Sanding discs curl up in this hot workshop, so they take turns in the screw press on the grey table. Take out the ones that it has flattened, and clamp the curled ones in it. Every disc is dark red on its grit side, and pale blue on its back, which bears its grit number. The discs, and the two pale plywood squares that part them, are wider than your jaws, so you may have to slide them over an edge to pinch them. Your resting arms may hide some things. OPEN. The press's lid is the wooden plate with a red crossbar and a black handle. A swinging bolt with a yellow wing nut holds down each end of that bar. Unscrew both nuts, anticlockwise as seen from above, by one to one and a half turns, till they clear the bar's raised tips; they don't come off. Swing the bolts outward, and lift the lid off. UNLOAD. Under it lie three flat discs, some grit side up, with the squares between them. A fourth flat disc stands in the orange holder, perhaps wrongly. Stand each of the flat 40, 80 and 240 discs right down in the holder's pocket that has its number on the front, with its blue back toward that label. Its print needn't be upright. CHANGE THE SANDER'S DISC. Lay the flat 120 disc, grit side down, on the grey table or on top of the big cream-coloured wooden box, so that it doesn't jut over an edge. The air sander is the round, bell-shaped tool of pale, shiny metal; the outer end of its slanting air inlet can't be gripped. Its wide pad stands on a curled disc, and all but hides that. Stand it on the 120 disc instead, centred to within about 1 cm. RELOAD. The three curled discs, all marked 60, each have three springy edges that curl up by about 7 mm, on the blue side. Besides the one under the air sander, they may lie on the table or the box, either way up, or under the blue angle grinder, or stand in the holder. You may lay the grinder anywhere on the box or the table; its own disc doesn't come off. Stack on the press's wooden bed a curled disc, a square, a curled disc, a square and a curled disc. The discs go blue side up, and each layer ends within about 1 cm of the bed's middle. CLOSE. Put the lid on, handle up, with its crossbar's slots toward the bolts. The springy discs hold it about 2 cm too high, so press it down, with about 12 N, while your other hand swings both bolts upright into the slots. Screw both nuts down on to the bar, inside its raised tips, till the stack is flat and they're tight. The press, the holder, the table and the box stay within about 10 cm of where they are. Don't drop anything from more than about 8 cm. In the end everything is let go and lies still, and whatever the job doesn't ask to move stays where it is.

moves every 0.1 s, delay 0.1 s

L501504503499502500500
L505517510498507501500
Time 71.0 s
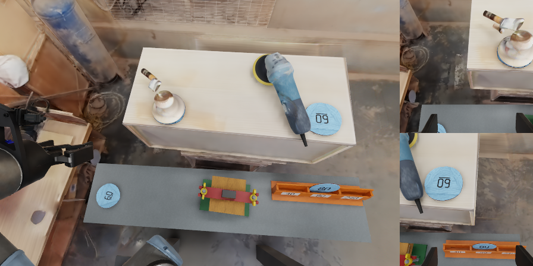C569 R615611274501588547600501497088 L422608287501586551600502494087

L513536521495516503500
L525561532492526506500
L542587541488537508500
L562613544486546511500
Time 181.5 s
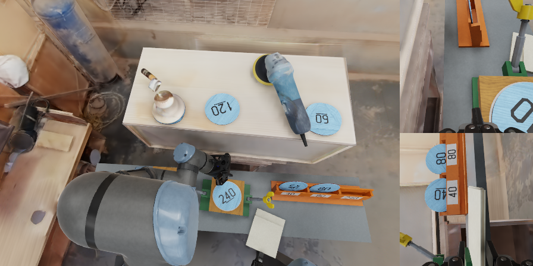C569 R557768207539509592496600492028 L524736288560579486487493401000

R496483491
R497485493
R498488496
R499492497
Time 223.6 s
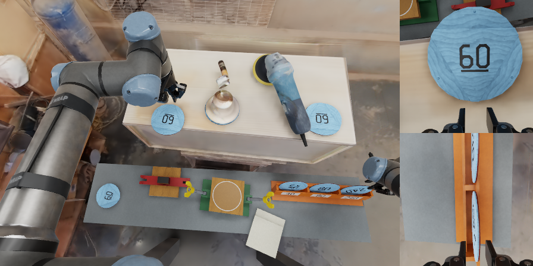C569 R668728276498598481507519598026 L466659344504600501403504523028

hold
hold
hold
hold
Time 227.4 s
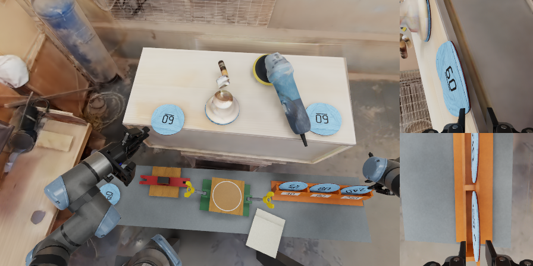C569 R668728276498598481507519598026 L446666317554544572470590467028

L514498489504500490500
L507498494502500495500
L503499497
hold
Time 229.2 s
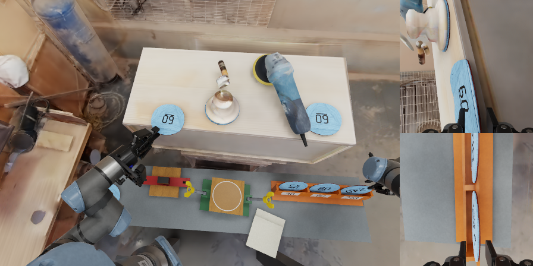C569 R668728276498598481507519598026 L455666318558534574481594472028

L502500503
L501500502
L501500501500500500472
L501500501500500500472
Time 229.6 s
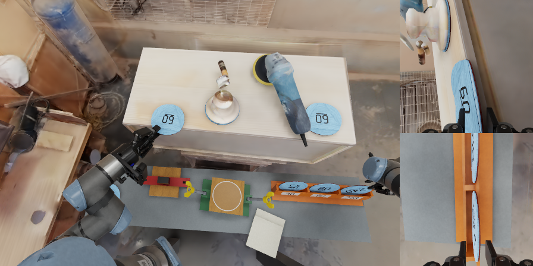C569 R668728276498598481507519598026 L455666319558534574481594472028

L501500500500500500472
hold
L500500500500500500481
hold
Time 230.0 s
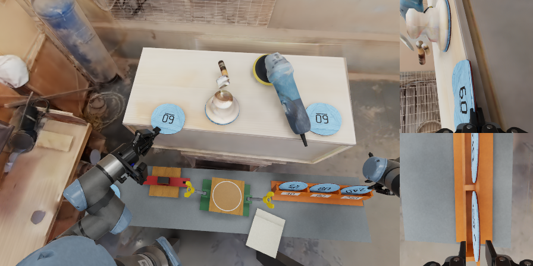C569 R668728276498598481507519598026 L456665319558534574481594472004

L500496500
L500492500
L500488500
L500484500
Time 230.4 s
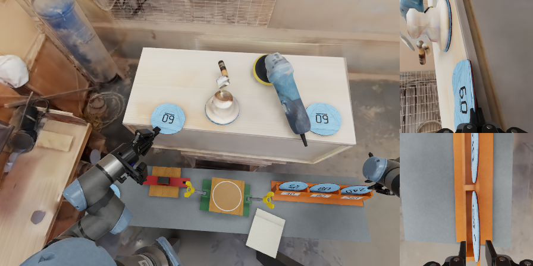C569 R668728276498598481507519598026 L456665319558534574481594472004

L500483500
L500482500
L500484500
L500486500
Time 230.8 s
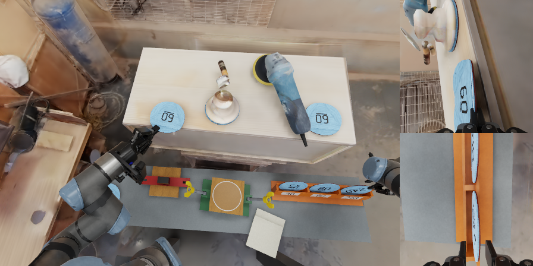C569 R668728276498598481507519598026 L456661319558534574481594472003

L499490500
L499493500
L499496500
L499498500
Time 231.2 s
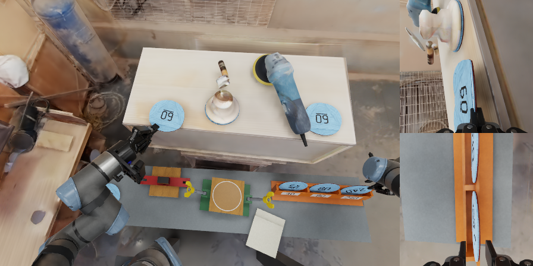C569 R668728276498598481507519598026 L456659319558534574481594472003

L500498500
L500499500
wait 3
L501499500499500500497
L506498499496500500497
L514496498491499500497
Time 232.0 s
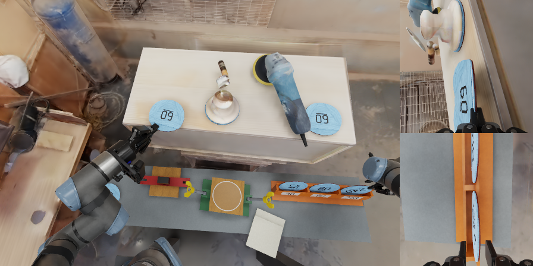C569 R668728276498598481507519598026 L456658319558534574481594472003

L524493494486499501497
L533489489481498502497
L541485481478498503497
L546480471475497505497
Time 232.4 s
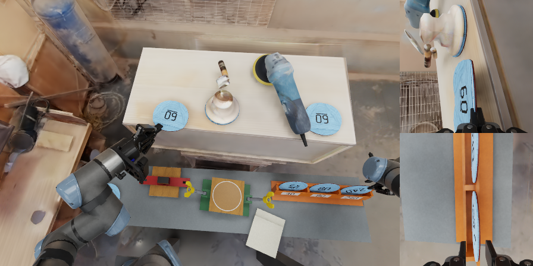C569 R668728276498598481507519598026 L460656318557541571481591462003

L549477460475496506497
L549474449475496507497
L545474442477495508497
L539475439480495508497
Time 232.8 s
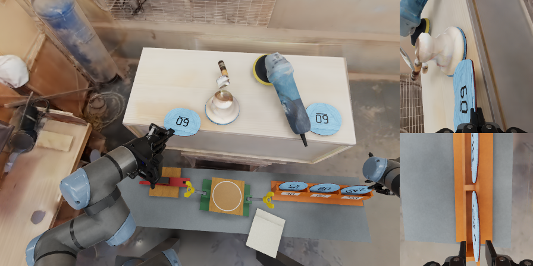C569 R668728276498598481507519598026 L471651310553558562479580444003

L531479443484496508497
L522484454488497506497
L514490469492498504497
L508494481495499503497
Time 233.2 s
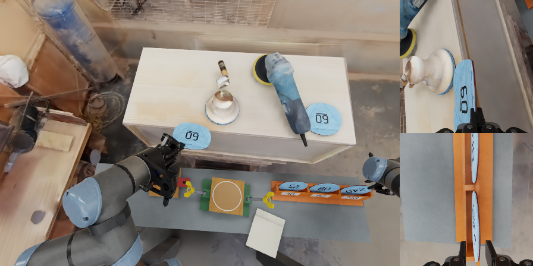C569 R668728276498598481507519598026 L480646297547569555476570432003

L504498490
L502499495
L501500498
hold
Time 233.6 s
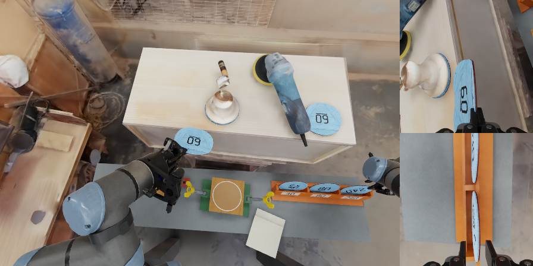C569 R668728276498598481507519598026 L481645293545572553476567430003

hold
L502504499499499501497
L508514495497498503497
L515527491495495505497
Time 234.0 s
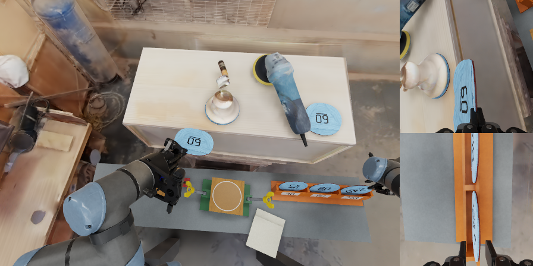C569 R668728276498598481507519598026 L481645293545572553475567430003

L524539485493491508497
L530548479493487511497
L535549475495484512497
L536545472498482511497
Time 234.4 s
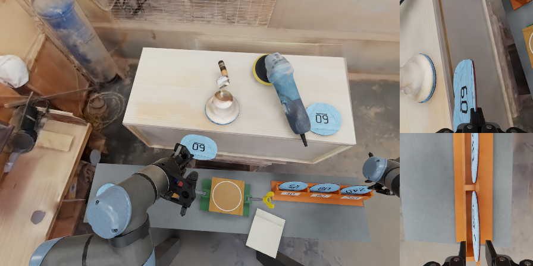C569 R668728276498598481507519598026 L486653290537578551476561425003

L534537471502481509497
L530528473505483507497
L523519478505486504497
L515511485504491502497
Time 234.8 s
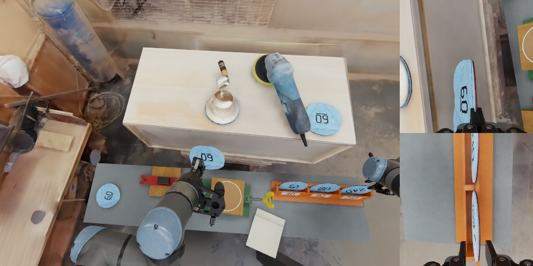C569 R668728276498598481507519598026 L494662284522580555482559421003

L509506491503494501497
L504504495502497500497
L502503498
L501502499
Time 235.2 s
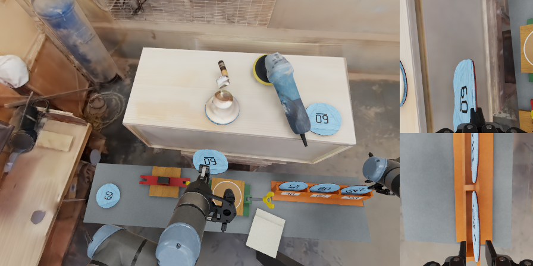C569 R668728276498598481507519598026 L497664281517579559486561422003

hold
hold
hold
L501502500
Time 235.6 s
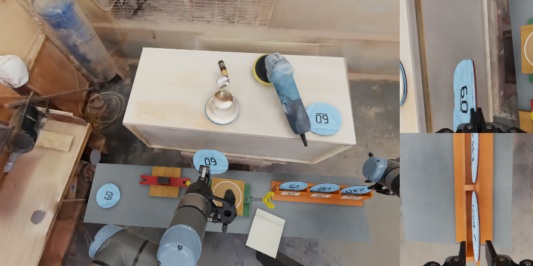C569 R668728276498598481507519598026 L497664281517579560487562422003

L504506503500499501497
L508513505
L514521508501497502497
L521530511501496502497
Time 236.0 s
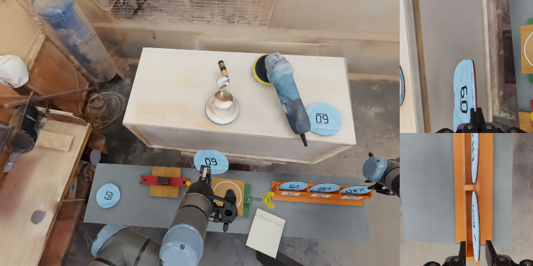C569 R668728276498598481507519598026 L498666281516579560487562422003

L527539511502495502497
L533549510504494502497
L538558506505494502497
L541566499506493502497
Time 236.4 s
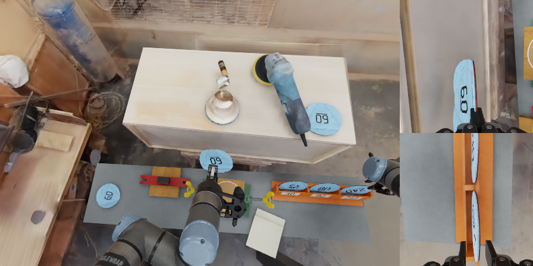C569 R668728276498598481507519598026 L504675283513578561489562423003

L542572491508493501497
L541577482509493500497
L538579473510493499497
L532580465511493498497
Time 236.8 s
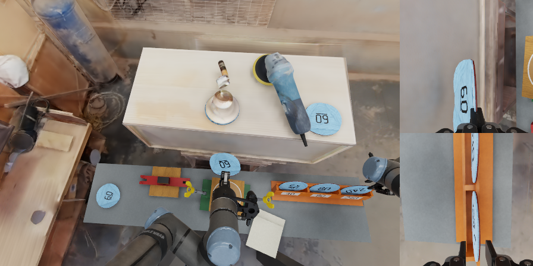C569 R668728276498598481507519598026 L514692282508574566492567426003

L525578458511493497497
L517574452512494497497
L509569450512494496497
L502561450511495496497
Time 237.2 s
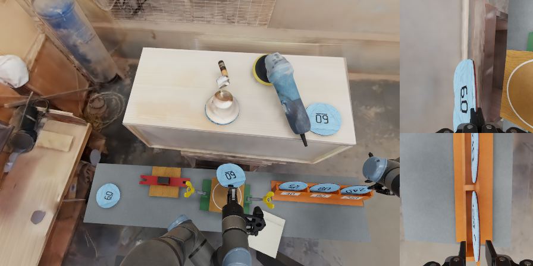C569 R668728276498598481507519598026 L521711273505568573498573432003

L496553452511496495497
L492544457509497496497
L491534465508498496497
L492524474506498497497
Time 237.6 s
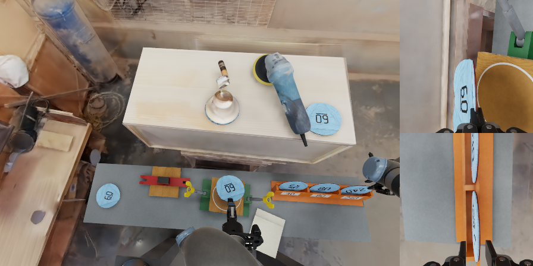C569 R668728276498598481507519598026 L520724261505561579503579439003

L495515484504499498497
L497509491
L499505496
L500502499
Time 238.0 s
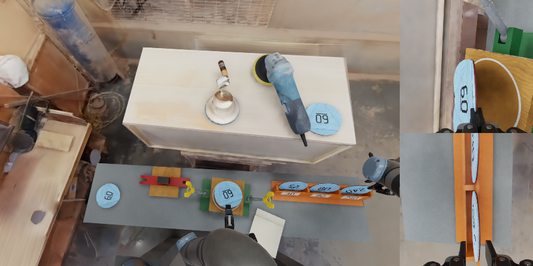C569 R668728276498598481507519598026 L519729256505558582505581442003

hold
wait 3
L501505500500499499497
L500509499
L500513499499498497497
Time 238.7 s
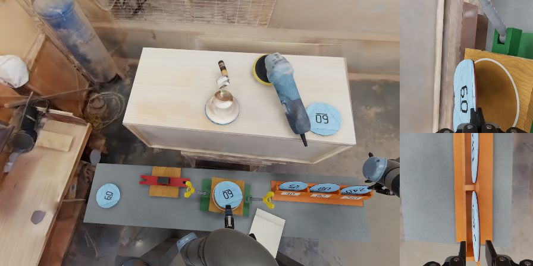C569 R668728276498598481507519598026 L519729256505557582505582443003

L500514499499498497497
L500511499499498497497
L500508499
L500505500
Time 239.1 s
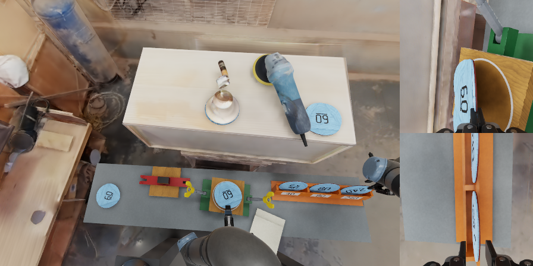C569 R668728276498598481507519598026 L519732256505558582508581442003

L500503500
L500504499500500500526
L499505499500500500526
L498509497500500500526
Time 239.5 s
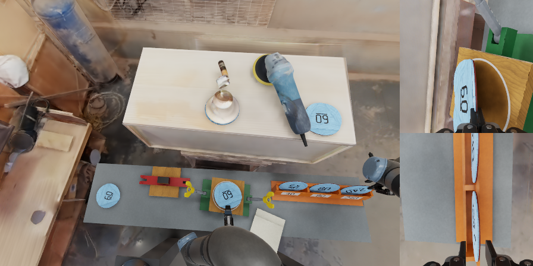C569 R668728276498598481507519598026 L519733256505558581509581442003

L497511495500500500526
L497510492500500500519
L497508489
L498505487
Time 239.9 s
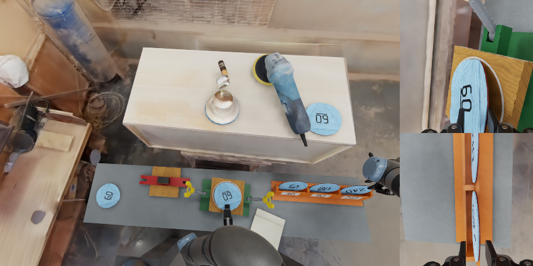C569 R668728276498598481507519598026 L518736255505558581509581442029

L498503486
L498502489
L498501489
L498501490
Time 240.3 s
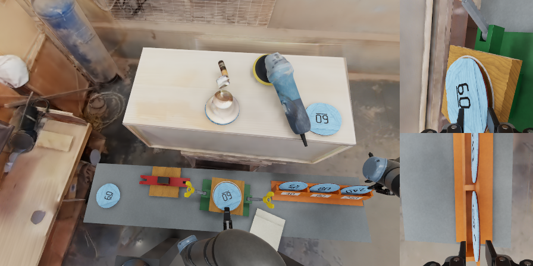C569 R668728276498598481507519598026 L518737252505558582509581442030

L499500490
L499497489
L499493488
L499486490
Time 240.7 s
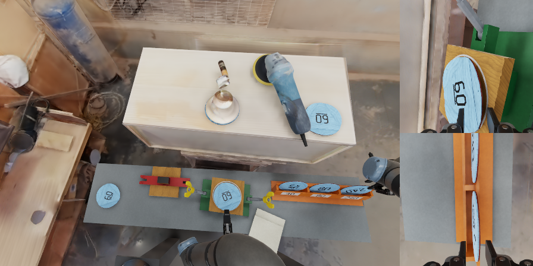C569 R668728276498598481507519598026 L518737250505558581509581442030

L499481493
L499483495
L499487497
L500492498
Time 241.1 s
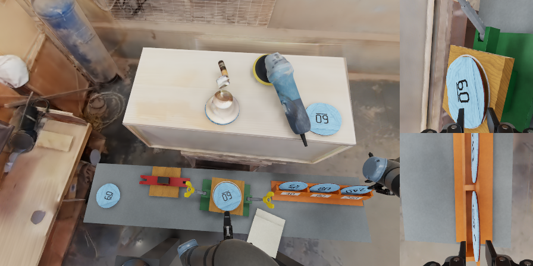C569 R668728276498598481507519598026 L518734248505558581509581442030

L500495499
L500497499
hold
hold
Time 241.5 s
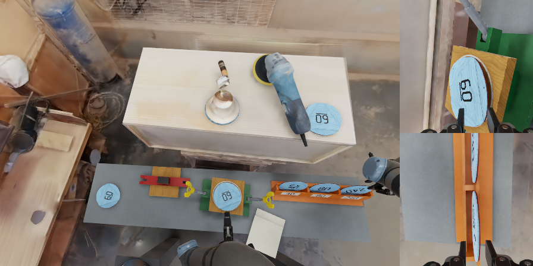C569 R668728276498598481507519598026 L518732247505558581509581442030

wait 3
L500500502
L499499505500501502500
L497497511499501506500
L494495519498502510500
L491492526496502514500
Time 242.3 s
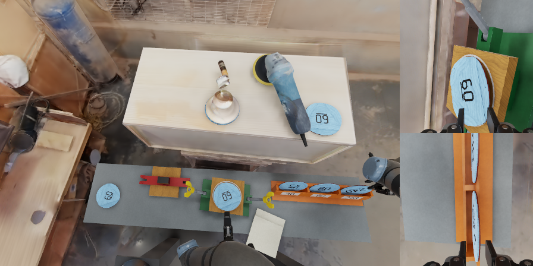C569 R668728276498598481507519598026 L517731248504558581507581442030

L487490533495503517500
L482487539493504521500
L477484544491505523500
L471482548489506526500
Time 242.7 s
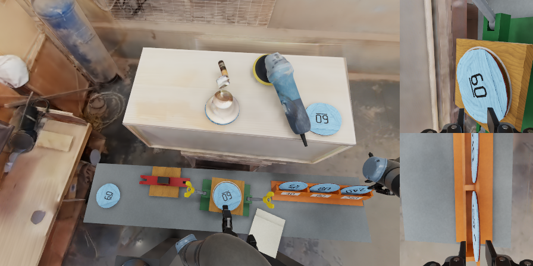C569 R668728276498598481507519598026 L515729255498561579495579439030

L465480550487507527500
L458478550485508528500
L452477550483509528500
L446476547482510527500
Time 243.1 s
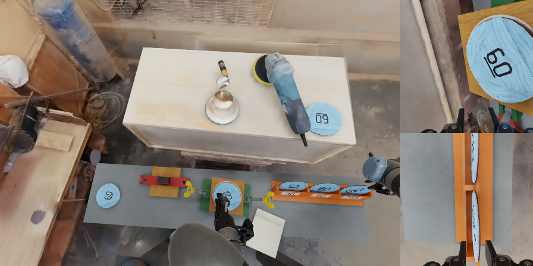C569 R668728276498598481507519598026 L507724267488567573475569432030

L441475544480511527500
L437474540479512525500
L434474534478512523500
L432475528478513521500
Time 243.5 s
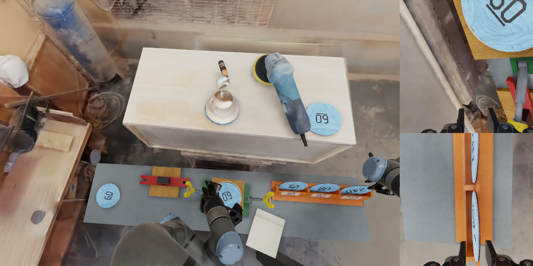C569 R668728276498598481507519598026 L494718278478574563455549426030

L432476522478513519500
L433477516478513517500
L436478511479513515500
L439480506480513512500
